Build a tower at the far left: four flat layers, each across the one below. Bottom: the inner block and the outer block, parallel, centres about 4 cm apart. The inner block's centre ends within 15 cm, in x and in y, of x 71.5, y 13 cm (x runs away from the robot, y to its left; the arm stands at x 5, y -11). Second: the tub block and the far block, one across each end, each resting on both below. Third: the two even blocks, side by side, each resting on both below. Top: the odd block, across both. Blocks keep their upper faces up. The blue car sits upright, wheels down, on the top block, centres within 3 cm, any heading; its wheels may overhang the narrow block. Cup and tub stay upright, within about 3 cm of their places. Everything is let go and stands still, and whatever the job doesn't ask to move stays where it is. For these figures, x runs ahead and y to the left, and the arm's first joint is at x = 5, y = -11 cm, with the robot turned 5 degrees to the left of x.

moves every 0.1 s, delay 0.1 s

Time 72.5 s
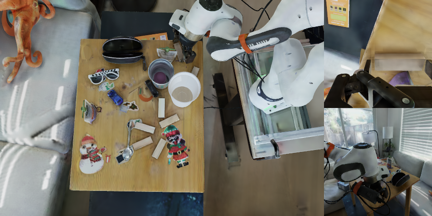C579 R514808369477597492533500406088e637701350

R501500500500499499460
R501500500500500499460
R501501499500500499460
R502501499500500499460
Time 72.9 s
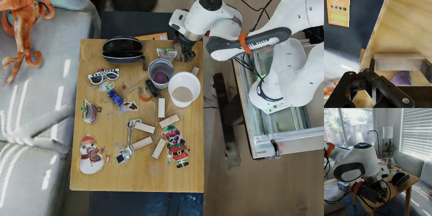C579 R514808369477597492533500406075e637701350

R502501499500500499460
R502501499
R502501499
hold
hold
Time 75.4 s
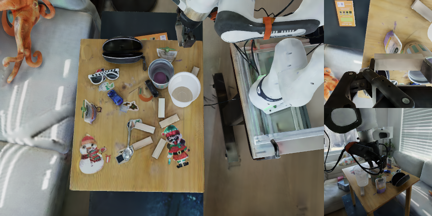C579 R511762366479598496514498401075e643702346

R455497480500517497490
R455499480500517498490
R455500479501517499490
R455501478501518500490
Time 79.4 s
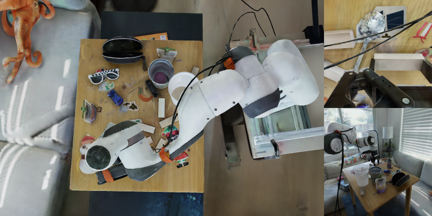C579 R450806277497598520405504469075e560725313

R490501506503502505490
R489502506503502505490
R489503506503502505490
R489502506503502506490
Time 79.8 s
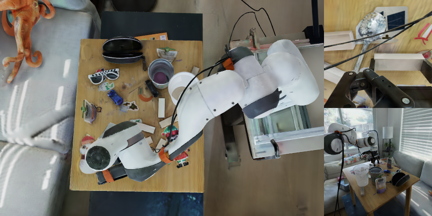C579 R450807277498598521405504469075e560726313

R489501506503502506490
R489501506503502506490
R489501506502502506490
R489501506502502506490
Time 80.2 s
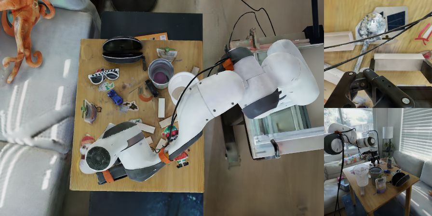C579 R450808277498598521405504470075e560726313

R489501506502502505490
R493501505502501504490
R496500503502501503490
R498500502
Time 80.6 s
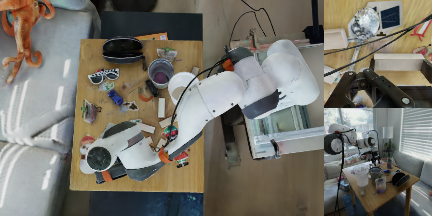C579 R447808278494597523404501471075e560726313

hold
hold
hold
hold
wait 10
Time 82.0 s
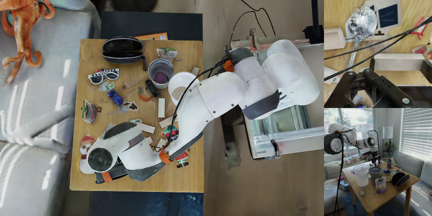C579 R447808279493597524404500471075e560726312

R501500501
R501501501
R501501500499500499514
R501501500499500499513
R501501500499500499513
R500500499499500500507
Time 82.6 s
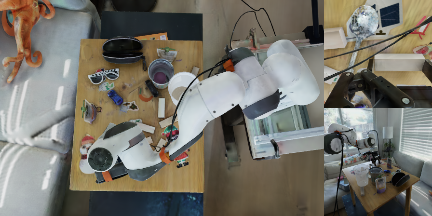C579 R448809279494597524404501472088e560726312

R499494498
R499489497
R500482497
R500477497
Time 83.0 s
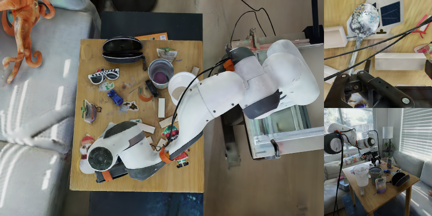C579 R447808279493597524404500472088e561725313

R504472499499493497500
R508469500500487494500
R515467503500480491500
R521466504499477489500
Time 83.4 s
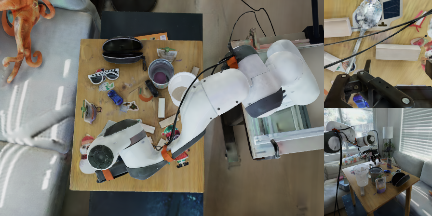C579 R448801280492597523406501465088e562723314

R527468505498475488460
R532469506497474488460
R537473508496473488462
R541475509496473488472
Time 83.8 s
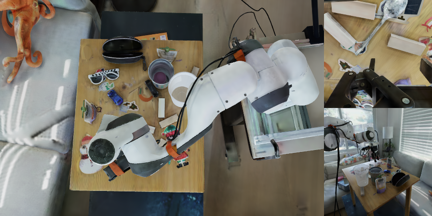C579 R454791282495598521420509441065e567718317

R544478510497473488482
R545480510497472489491
R546483510496472489500
R547486511496472489500
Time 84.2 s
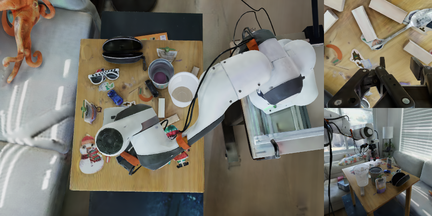C579 R462785285498598519437513424047e573712321

R547489512496473490500
R547491512496473490500
R547495512495473490500
R546497511495472491500
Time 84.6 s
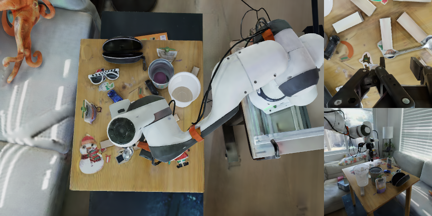C579 R475783290503599516464516408047e584705326

R545500511494472492500
R544502511494472493500
R541505511493472493500
R540507510493472494500
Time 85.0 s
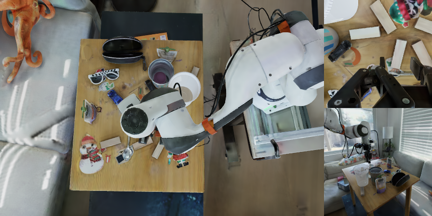C579 R486784293507599514488515402047e592702329

R537510510492472495500
R535511509492474495500
R525507506493481497500
R520506505494483498500
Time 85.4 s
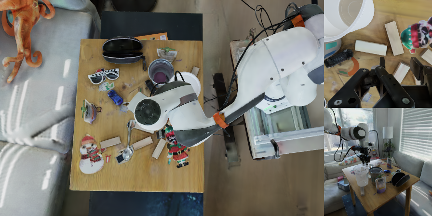C579 R498788298511599511517509402047e601699332

R516506503494484498500
R514506503494485498500
R512505502494487499500
R506501500495491500500
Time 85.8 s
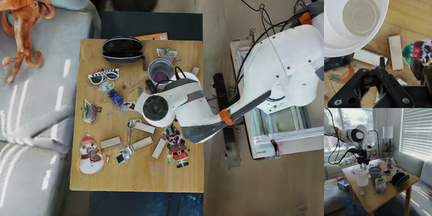C579 R503792299512599510530506405047e605698333

R504500499495492500500
R502500498495493500500
R501501498495493500500
R500502498496493500500
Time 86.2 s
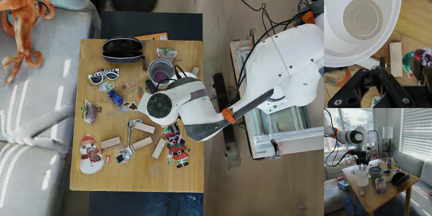C579 R506794300513599510537504407047e607698334

R500502498496493500500
R499501497496494500500
R498498496496496500500
R497495496496497501500
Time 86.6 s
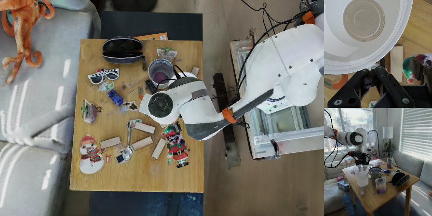C579 R507796301514599509541503409047e607698334

R496494495496498501500
R496493495496498501500
R496493495497499501500
R496494496
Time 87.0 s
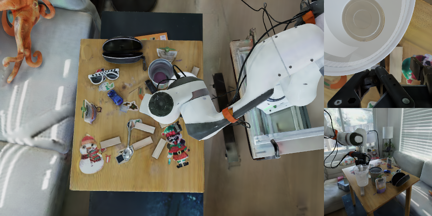C579 R507796301513599508543501410047e608698334

R497495497
R497497498
R497498498
R497499499
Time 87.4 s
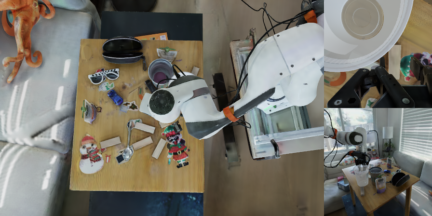C579 R507795300512599507543501410047e608698334

R498500499
hold
hold
hold
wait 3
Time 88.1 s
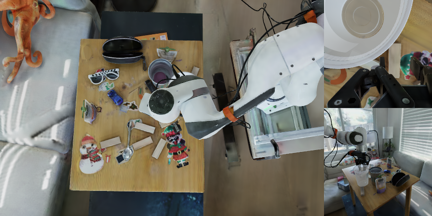C579 R506795300512599506543501410047e608698334

hold
hold
hold
hold
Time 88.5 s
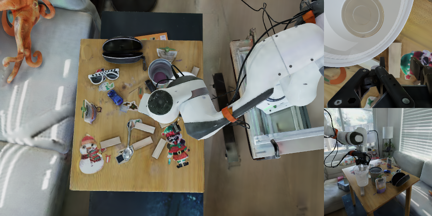C579 R506795300512599506543501410047e607698334

hold
R503508500
R505515499
R505516499
R505519499
R503519499
R502517499
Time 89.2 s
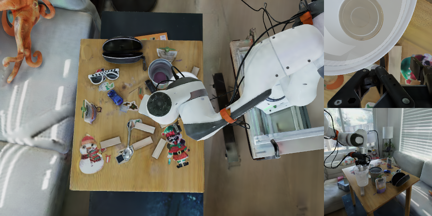C579 R507799300515599507543500410047e606698334

R501516499
R501514499
R501513499
R501514500
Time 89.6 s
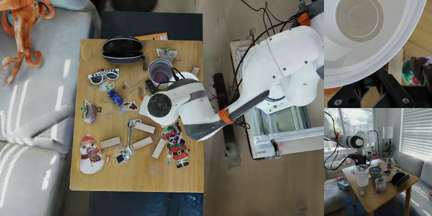C579 R507802300515599507543500410047e605698333

R501514500
R501513500
R501511500
R501509500
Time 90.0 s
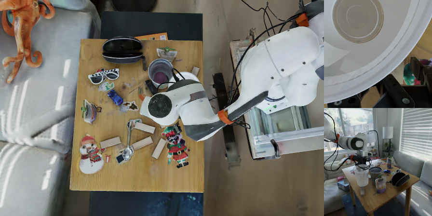C579 R508805300515599507543500410047e605698333

R500506499
R500505499
R500505499
R500505499
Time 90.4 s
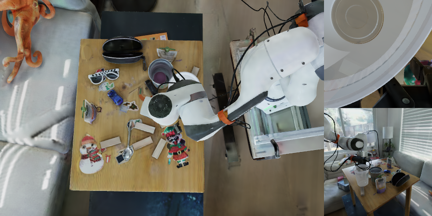C579 R508806300514599507543500410047e605698333

R501504500
R501502500
hold
R501498501
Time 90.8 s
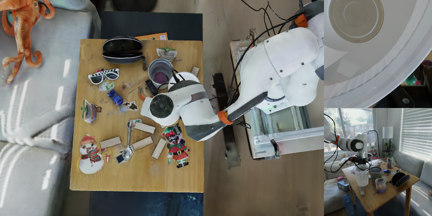C579 R507807300513599506543500410047e605698333

R502497501
R502497501
R501498501
hold
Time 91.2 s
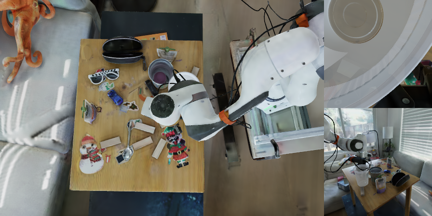C579 R508807300513599506543500410047e605698333

hold
hold
hold
R500500500500499499460
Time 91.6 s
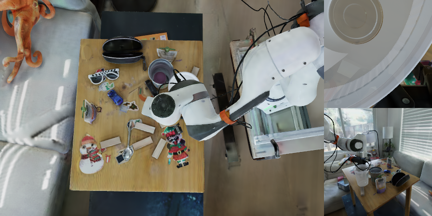C579 R508807300512599506543500410047e606698334

R500500500500499499460
R500500500500499499460
R500500500500499499465
R500500500500499499475
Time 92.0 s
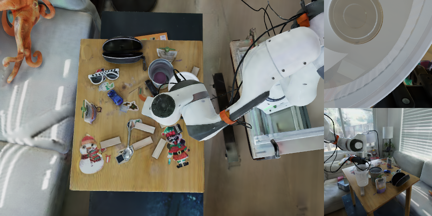C579 R508807300512599506543500410024e606698334

R500500500500499499476
R500500500500499499476
R500500500500499499476
hold
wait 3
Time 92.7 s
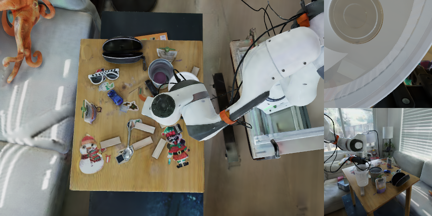C579 R508807300512599506543500410024e606698334

R499497500
R499494500
R498490500
R498487500
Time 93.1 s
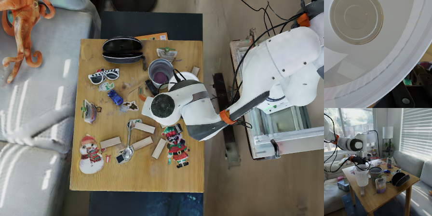C579 R508806300513599507544500410024e606698334

R498482500
R499479500
R490476499
R482474497
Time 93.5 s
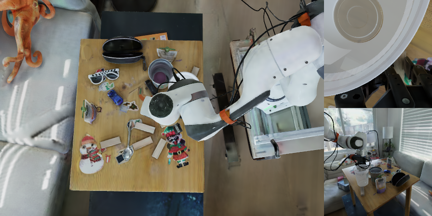C579 R507801300514599507544500410024e606698333

R471477496
R461482495
R454489494500501500490
R449493494
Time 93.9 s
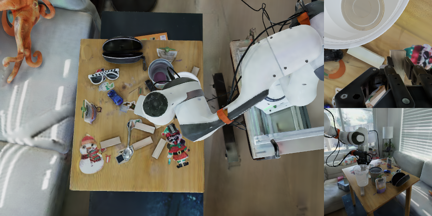C579 R500794298512599506544500410024e601699332

R447496494
R446496495501501500490
R446496495
R446495496501502500490
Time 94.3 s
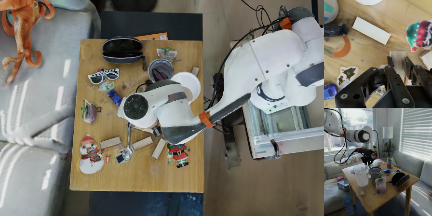C579 R487793295513599505543499410024e590702330

R446495496
R446495495
R445496495
R445497495501502500490
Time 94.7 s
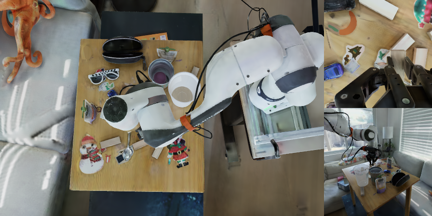C579 R473791293513599505542499409024e578708327

R444501495501504500490
R444504495501506500490
R446511495501508500490
R449516495501510500490
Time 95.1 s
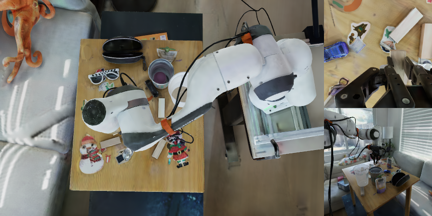C579 R460792291514599505540499408024e566717323

R460515496501508501490
R469518497501509501490
R476518498500509501490
R482514500500509501490
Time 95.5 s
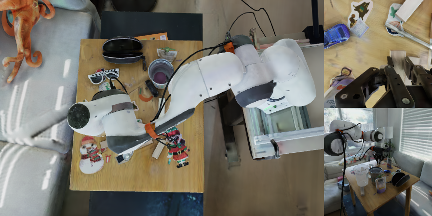C579 R452798290514599505534500406024e557726321

R487513500500507501490
R491512500500505501490
R493511499500504501490
R493510498500504502490
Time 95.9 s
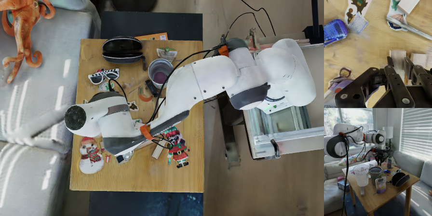C579 R450802290516599505532500405024e554729321

R493509498499504502490
R492508497499504503490
R492508496499504503490
R493508496499504503490
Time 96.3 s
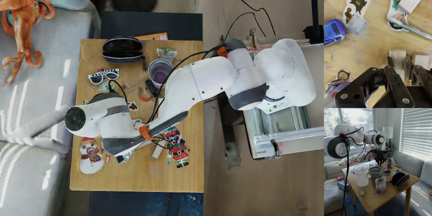C579 R450804290516598506532500405024e554730320

R494508496499504503490
R494507496499504503490
R494505496499504503490
R494504497499504503490
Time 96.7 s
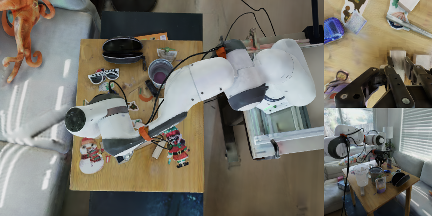C579 R450805290516598506532500405024e554730320

R494503497499503503490
R494503497499503503490
R494503497499503503490
R496503498499503502490
R499502498
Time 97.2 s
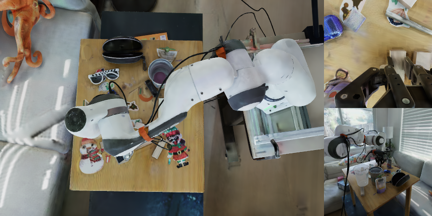C579 R449806289515599505530500405024e553730320

hold
hold
hold
hold
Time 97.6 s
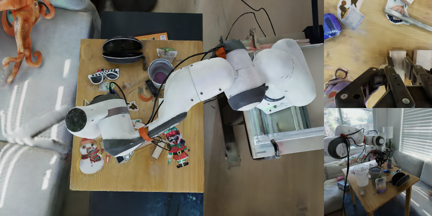C579 R448807289514599504529500404024e554730320

R502499500
R502499501
R502499501
R502499501
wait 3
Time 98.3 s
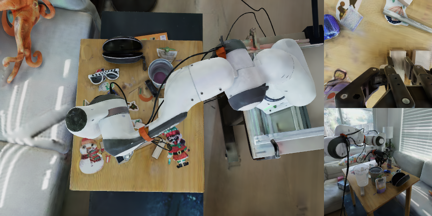C579 R449807289514599504529500404024e554730320

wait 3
R499501501
R499501501
R499501501500500501514
R499501500500500501506
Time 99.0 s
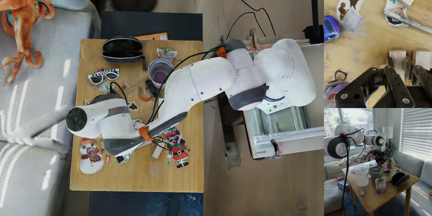C579 R449807289514599504529500404024e554730320

R499501500500500501506
R499500500
R499497500
R500495500
